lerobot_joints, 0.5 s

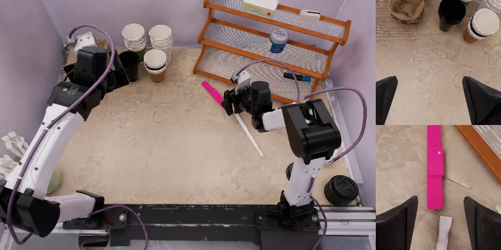R joints 13 109 46 37 -19 -8, 441 -148 51, 75 50 -44, 55 -83 -1, 58. L joints -17 71 75 -41 -25 -27, 345 258 295, 82 19 -54, 31 -94 14, 86. Camera -181 7 971, 48 0 -88, 1 -100 0
{"right_j1.pos": 13.3, "right_j2.pos": 109.3, "right_j3.pos": 45.8, "right_j4.pos": 36.7, "right_j5.pos": -18.7, "right_j6.pos": -8.3, "right_grip.pos": 67, "left_j1.pos": -17.5, "left_j2.pos": 70.7, "left_j3.pos": 75.4, "left_j4.pos": -41.4, "left_j5.pos": -25.2, "left_j6.pos": -27.1, "left_grip.pos": 100}

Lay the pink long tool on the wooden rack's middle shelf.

{"right_j1.pos": 13.6, "right_j2.pos": 109.4, "right_j3.pos": 46.7, "right_j4.pos": 39.0, "right_j5.pos": -19.9, "right_j6.pos": -8.1, "right_grip.pos": 68, "left_j1.pos": -17.5, "left_j2.pos": 70.7, "left_j3.pos": 75.4, "left_j4.pos": -41.4, "left_j5.pos": -25.2, "left_j6.pos": -27.1, "left_grip.pos": 100}
